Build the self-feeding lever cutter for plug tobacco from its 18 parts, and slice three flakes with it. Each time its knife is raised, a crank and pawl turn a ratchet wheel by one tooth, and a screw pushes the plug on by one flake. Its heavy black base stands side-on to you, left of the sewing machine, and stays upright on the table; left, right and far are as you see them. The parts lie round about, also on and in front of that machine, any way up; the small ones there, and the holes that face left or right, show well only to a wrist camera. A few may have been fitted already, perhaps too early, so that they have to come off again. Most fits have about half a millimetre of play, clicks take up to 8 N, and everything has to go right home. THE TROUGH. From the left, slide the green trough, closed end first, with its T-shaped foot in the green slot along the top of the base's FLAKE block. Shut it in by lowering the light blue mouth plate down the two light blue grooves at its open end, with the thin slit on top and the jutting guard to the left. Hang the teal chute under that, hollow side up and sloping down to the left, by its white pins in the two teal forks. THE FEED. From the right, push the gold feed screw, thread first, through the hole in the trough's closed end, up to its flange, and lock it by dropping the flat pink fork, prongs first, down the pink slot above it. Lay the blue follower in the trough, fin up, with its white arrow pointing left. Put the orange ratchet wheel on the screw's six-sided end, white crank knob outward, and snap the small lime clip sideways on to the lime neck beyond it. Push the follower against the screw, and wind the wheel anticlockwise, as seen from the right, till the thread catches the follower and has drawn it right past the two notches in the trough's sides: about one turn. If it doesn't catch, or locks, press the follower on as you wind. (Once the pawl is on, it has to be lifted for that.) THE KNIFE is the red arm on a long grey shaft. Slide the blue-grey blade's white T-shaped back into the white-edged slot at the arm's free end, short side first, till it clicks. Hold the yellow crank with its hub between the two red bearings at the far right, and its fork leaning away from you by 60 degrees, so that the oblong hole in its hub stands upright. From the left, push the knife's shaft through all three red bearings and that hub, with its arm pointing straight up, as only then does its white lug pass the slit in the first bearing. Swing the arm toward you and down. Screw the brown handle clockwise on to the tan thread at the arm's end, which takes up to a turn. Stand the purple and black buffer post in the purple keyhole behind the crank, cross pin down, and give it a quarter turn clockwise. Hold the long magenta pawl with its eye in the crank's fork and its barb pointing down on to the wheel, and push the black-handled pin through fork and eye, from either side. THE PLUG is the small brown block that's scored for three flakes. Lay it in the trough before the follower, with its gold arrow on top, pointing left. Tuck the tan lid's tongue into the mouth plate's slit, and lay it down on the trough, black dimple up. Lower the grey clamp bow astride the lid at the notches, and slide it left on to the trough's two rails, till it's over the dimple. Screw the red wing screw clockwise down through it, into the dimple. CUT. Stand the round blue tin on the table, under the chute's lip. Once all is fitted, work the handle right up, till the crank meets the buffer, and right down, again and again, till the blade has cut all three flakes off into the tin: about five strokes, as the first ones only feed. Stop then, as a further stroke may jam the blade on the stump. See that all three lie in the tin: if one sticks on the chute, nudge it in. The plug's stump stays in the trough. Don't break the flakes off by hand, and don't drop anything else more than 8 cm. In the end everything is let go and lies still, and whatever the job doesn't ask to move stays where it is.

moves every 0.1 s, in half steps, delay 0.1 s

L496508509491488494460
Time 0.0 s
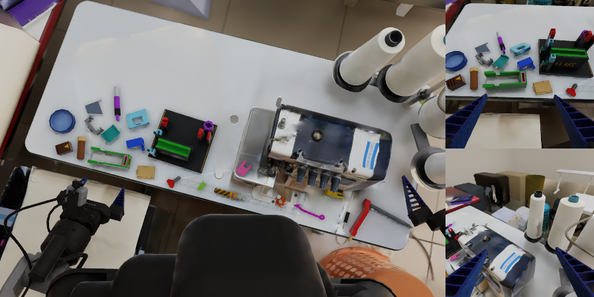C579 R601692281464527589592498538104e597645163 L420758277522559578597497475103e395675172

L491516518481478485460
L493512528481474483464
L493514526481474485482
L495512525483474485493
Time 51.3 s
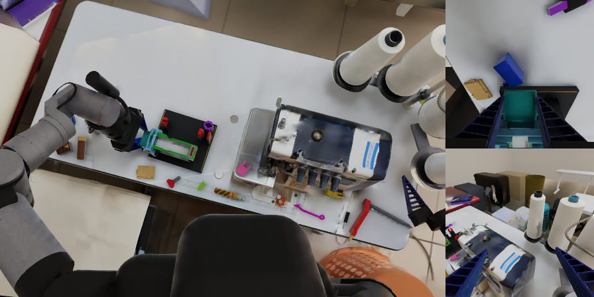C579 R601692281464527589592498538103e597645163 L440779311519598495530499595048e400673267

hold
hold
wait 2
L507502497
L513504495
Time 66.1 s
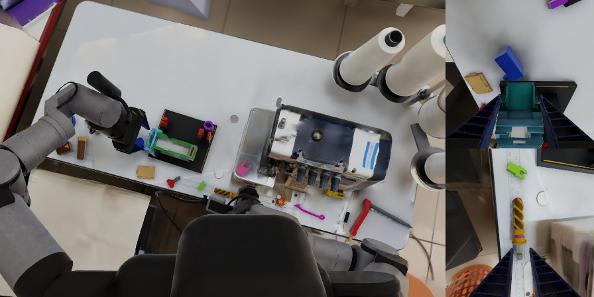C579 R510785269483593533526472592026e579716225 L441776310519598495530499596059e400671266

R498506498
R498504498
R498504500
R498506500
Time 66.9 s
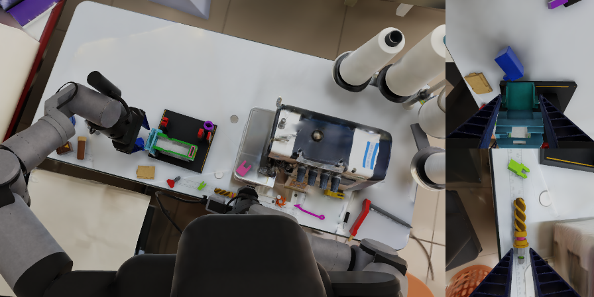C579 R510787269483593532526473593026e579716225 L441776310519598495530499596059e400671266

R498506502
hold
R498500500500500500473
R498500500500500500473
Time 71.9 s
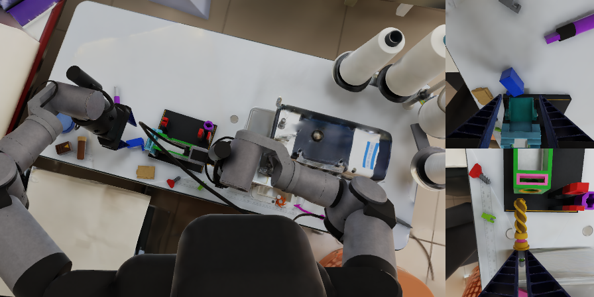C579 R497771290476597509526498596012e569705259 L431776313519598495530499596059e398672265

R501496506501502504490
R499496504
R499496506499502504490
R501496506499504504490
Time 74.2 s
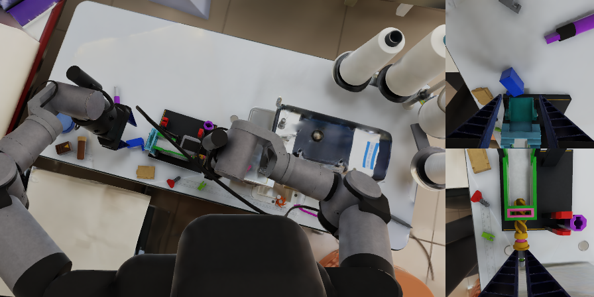C579 R489769295470595509529500596012e564704261 L431776313519598495530499596059e398672265

R489500504
R487500505
R485500505
R491500504
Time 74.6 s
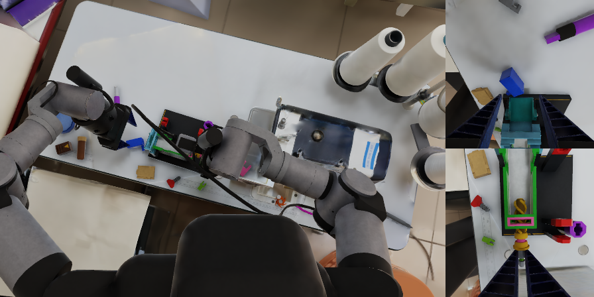C579 R486769296470595509529500596012e562703263 L431776313519598495530499596059e398672265

R492500501e497488515
R490500502e495486515
R493500505
R493502503
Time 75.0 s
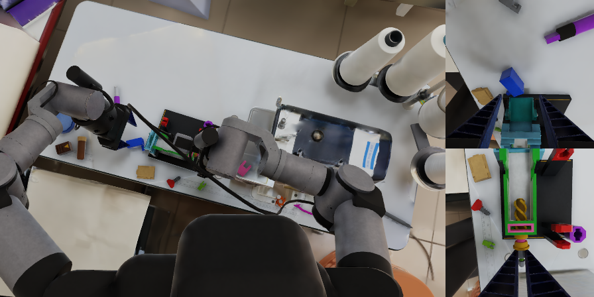C579 R485769297470595510530500596012e561702264 L431776313519598495530499596059e398672265

R490500502
R490500502
R492500501
R492500501e496488513
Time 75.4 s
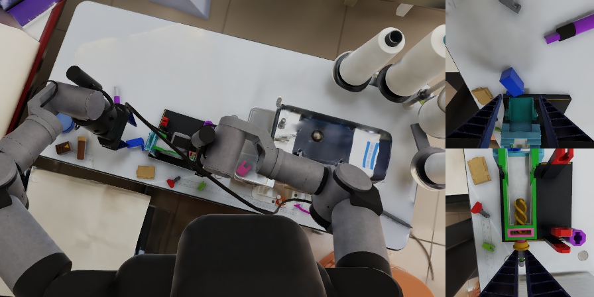C579 R483769297470595509530500596012e559701265 L431776313519598495530499596059e398672265

R492500501e497486515
R496500503
R494500503
R494500503
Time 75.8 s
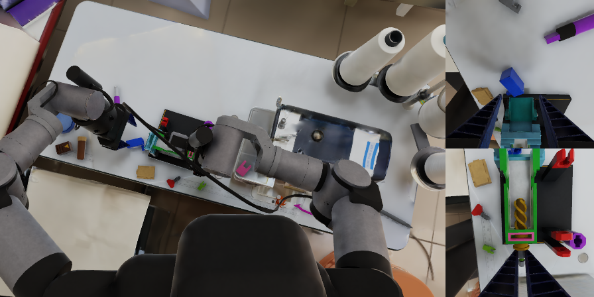C579 R482769298470595509529500596012e559700266 L431776313519598495530499596059e398672265

R492500501
R492500501
R492500501
R493500503e496486513
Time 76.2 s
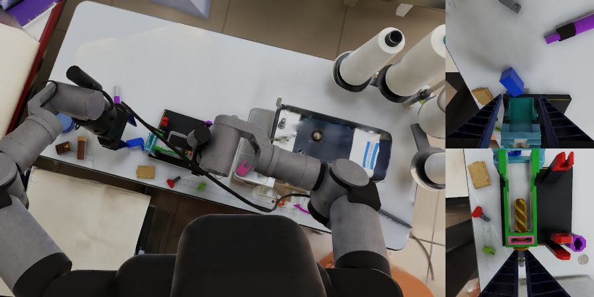C579 R481769298470595509530500596012e558699267 L431776313519598495530499596059e398672265

R493500503e497484515
R496500503
hold
hold
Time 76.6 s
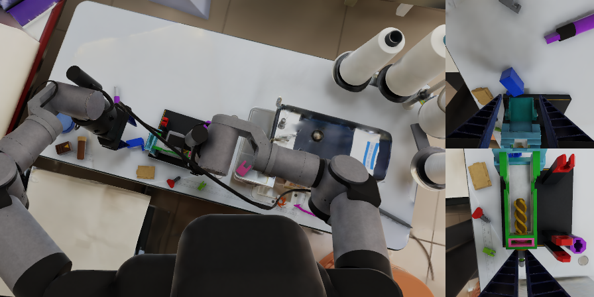C579 R480769298470595509529500596012e557698269 L431776313519598495530499596059e398672265

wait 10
R498500500500500500514
R500500500500500500513
R500500500500500500510
hold
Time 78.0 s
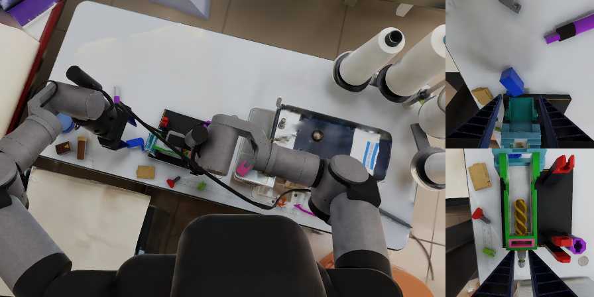C579 R480769298470595509529500596023e558697269 L431776313519598495530499596059e398672265

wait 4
R504488499
R508478499
R506480501
R504480501500500500527
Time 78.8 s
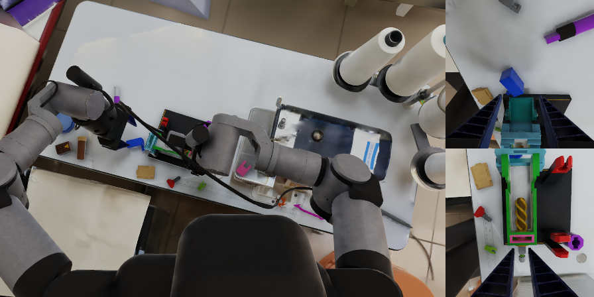C579 R481767298470595509529500596023e559697269 L431776313519598495530499596059e398672265

R506474499500500500527
R504478501502500500515
R502490502
hold
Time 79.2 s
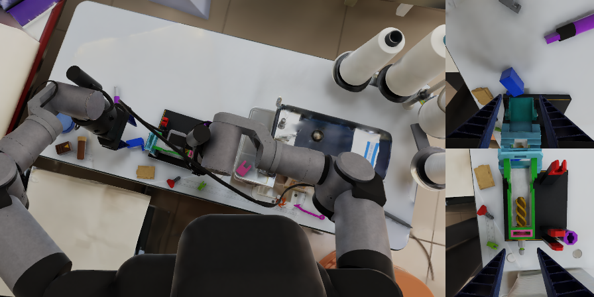C579 R482763297470595509529500596049e560696270 L431776313519598495530499596059e398672265

hold
hold
R509500492501502504500 L504494501500504500480
R515498483501504506500 L510490500502508500480
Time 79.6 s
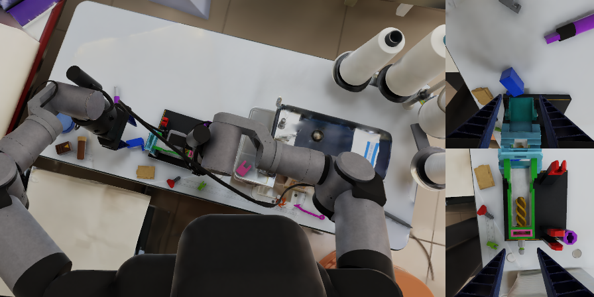C579 R483763297470595510529499596049e561696269 L431776313519598494530500595052e398671265

R518500476499504506500 L513486504504510501488
R516498475499502508500 L511484504504510501500
R516498477499504508500 L511484504504508501500
R516498477499504506500 L511486502502508502500
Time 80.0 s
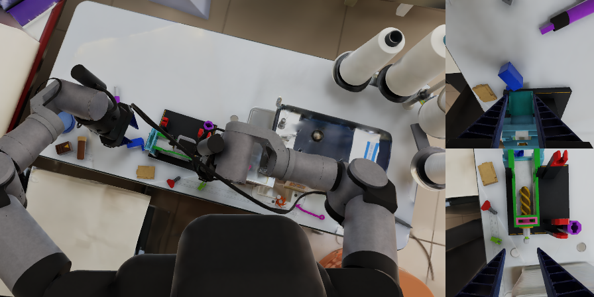C579 R486763293466594510532501595049e567698267 L434774313518598495536498593040e398670266

R516498477501504506500 L511486504502510502500
R514498477501504508500 L509486504504510501500
R514498475499502508500 L511488502504510501500
R516498475499504506500 L510488500504510501500
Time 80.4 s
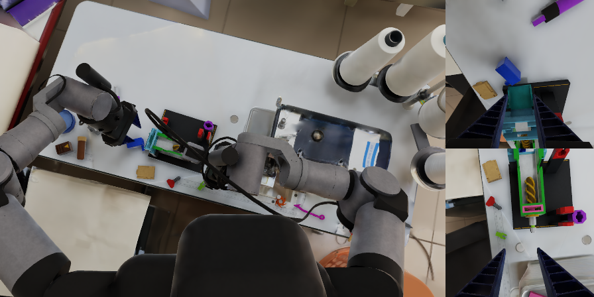C579 R490762288462592512534502594049e575700262 L436771313517598496542496590040e398668266

R518496476501504506500 L513486502504510501500
R516496477501504508500 L511486502504510501500
R516498477501504508500 L511486504504508501500
R516498475501504506500 L511486502502508502500
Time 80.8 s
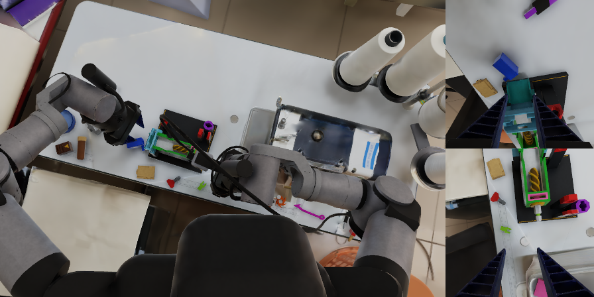C579 R493762284459590514537502593049e581701258 L438769313516599497548495588040e398667266

R518498474501504506500 L511486502502510502500
R516498475499502506500 L509488502505510503500
R518498476499504506500 L510488500505510503500
R519498480501504506500 L512488498504510501500
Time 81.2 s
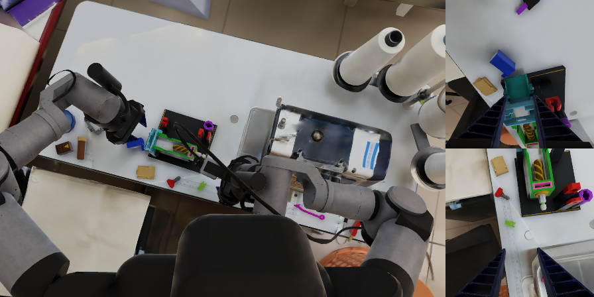C579 R497761279455588516540503592049e588701251 L441766313514599499554493584040e398665267

R520498478501504506500 L512488500504510501500
R520498478501506506500 L512488500502508502500
R520498478501506506500 L512488500502508502500
R518498478501504506500 L512488500504510501500
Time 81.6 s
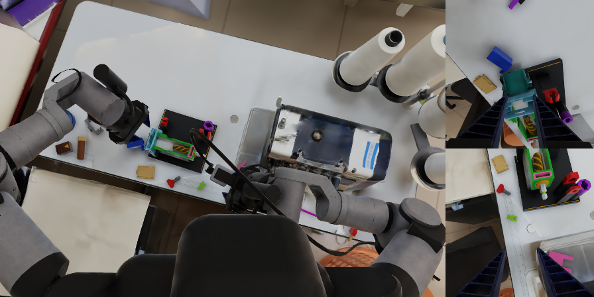C579 R502761275453586519543504590049e594700245 L443764313514599500559492580040e398664267

R518498478501504506500 L512488498504510501500
R519500480501504506500 L510488500504510501500
R521502484501506504500 L512490498502510502500
R526502487501506504500 L511492496502510502500
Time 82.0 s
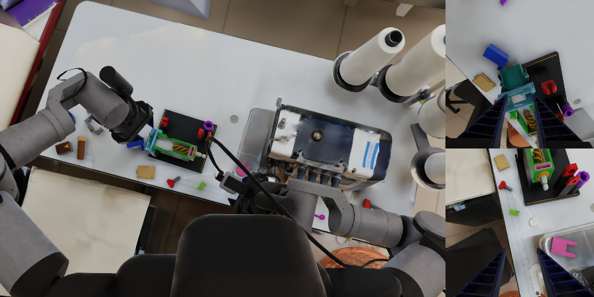C579 R506761272451584521546504589049e600698238 L446762312513599501564491576040e398663268

R526502487503506504500 L513492495504510501500
R526504489503506504500 L514492497504510501500
R524504485501506504500 L512490498504508501500
R526504489503506504500 L512490498504508501500
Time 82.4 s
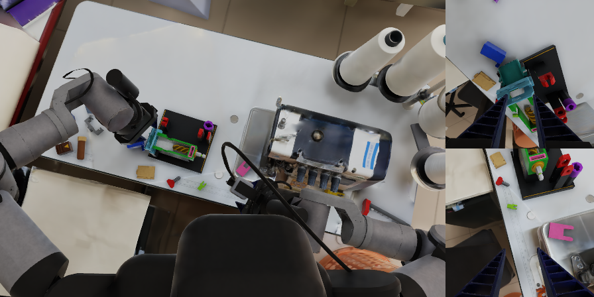C579 R511761270450583525549504587049e605695232 L448761311512599502569490572040e398662268

R526502487503506504500 L514490497502510502500
R526504487501506504500 L512492498502510502500
R526504489501506504500 L513494495504510501500
R529504491502508502500 L513496494504510501500
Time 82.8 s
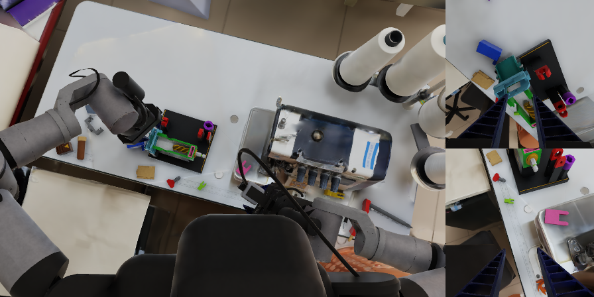C579 R517762268448581528553504585049e610690225 L451759310512599504574489567040e399661269

R526502489502508502500e515482461 L513494495504510501500
R526502489503506504500 L514494497504510501500
R529504491502506502500 L516494497504510501500
R528504489502506502500 L515496495504508501500e502508500
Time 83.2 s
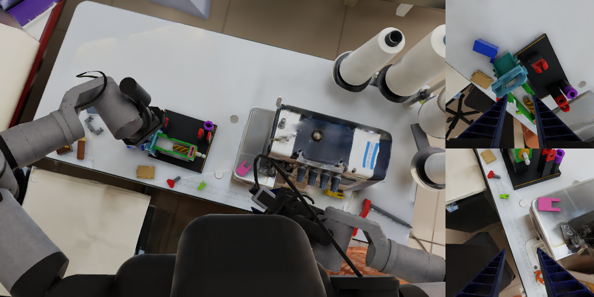C579 R523762266449580533557502582049e614686218 L454759309511599506578488561040e399661269

R526502489503506504500 L515496495504508501500e502508500
R526504489500506502500 L515496493502510502500
R527504491500506502500 L515496495502510502500
R529504491502508502500 L515498495504510501500
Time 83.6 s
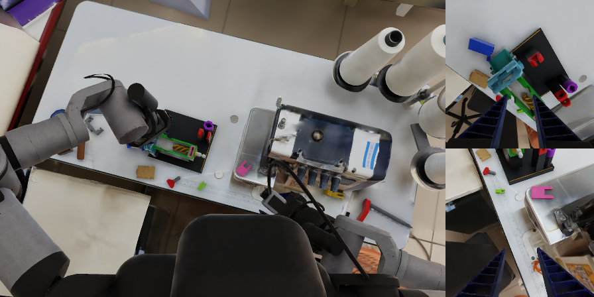C579 R527763264449578536560502580049e616681213 L456758308510599507581488557040e400662269

R530506488502508502500 L515500493504510501500
R528504487502506502500 L515498493504510499500
R531504490502506502500 L515498495504508499500
R530504488502508502500 L513498495504508501500
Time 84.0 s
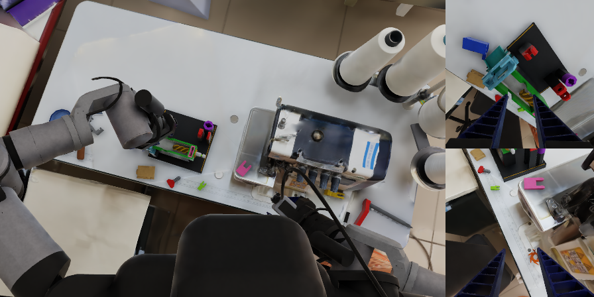C579 R534763262449576540564501577049e618675207 L459758307510599509585486550040e401662270

R530506488502508502500 L515498495504510501500
R528504489502506502500 L515498495504510501500
R531504490502506500500 L513498495504510501500
R530504488502506500500 L515498493504510501500
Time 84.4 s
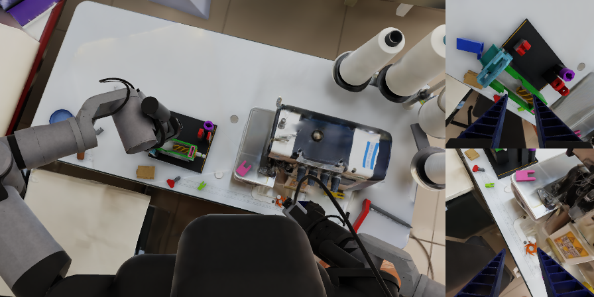C579 R539763261450575544567500574049e618671202 L462758306510599511588486545040e401662270

R528502489502506502500 L515500493504510501500
R530502488500508502500 L515500493504510499500
R530504488502508502500 L513500495504508499500
R530504488502506502500 L515500495504508501500
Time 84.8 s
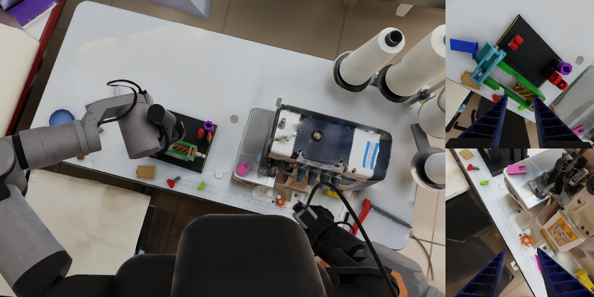C579 R545763259452573548571500571049e618666196 L465758305511599513591485538040e402662271

R530504486502506502500 L515500493504510501500
R530502488502506502500 L513498494504510501500
R519502492 L519498492504512501500
R508502499 L526498489506516501500
